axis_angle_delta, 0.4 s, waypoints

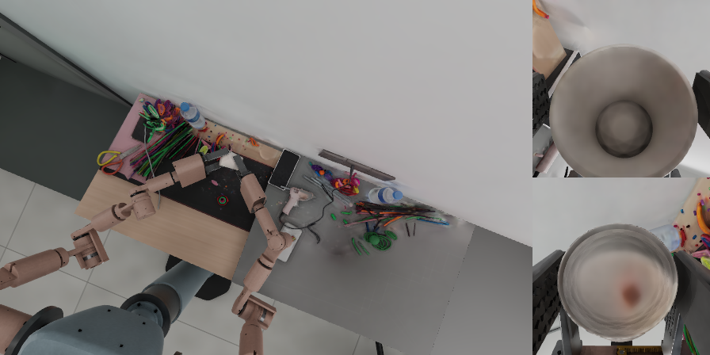R 622 -112 159, 67 70 -24, -35 1 -94, 57. L 625 -62 157, 66 -70 -25, 34 -1 94, 82. Camera 534 -262 1249, 7 3 -100, 33 -94 0

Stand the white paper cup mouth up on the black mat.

right position: -0.1 0.0 -0.2; rotation: -0.79 0.61 0.07 0.5; gripper: 5.5
left position: 0.0 -0.3 0.2; rotation: -0.76 -0.57 0.32 0.5; gripper: 6.4
